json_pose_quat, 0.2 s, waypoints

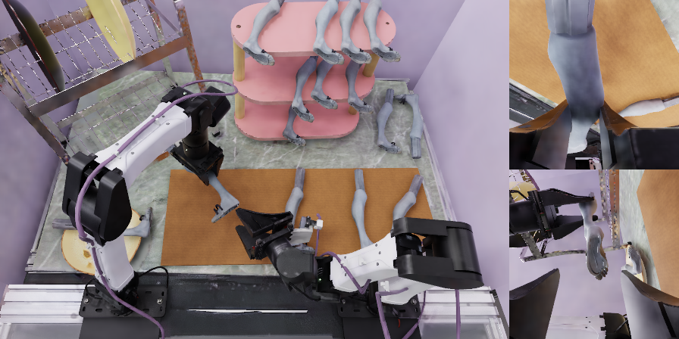R 153 24 152, 87 48 -12, -16 3 -99, 67. L 277 111 145, 7 5 -100, 76 -65 2, 29. Camera -184 19 944, 52 -2 -86, 0 -100 3
{"right": {"position": [0.153, 0.024, 0.152], "rotation": [0.587, -0.623, 0.415, -0.308], "gripper": 0.067}, "left": {"position": [0.277, 0.111, 0.145], "rotation": [0.011, -0.908, -0.416, -0.042], "gripper": 0.029}}

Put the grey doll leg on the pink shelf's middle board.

{"right": {"position": [0.154, 0.023, 0.150], "rotation": [0.585, -0.621, 0.419, -0.309], "gripper": 0.068}, "left": {"position": [0.275, 0.105, 0.147], "rotation": [0.009, -0.906, -0.422, -0.034], "gripper": 0.000}}
